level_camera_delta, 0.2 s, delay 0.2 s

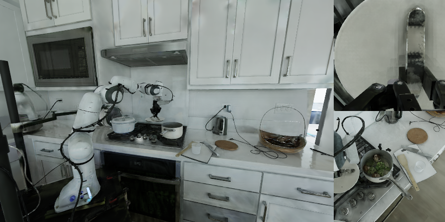R -119 253 1183, -12 99 12, -66 2 -75, 21. Camera 473, 0 17 99, 100 0 0

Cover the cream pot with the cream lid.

R611477429499531502480
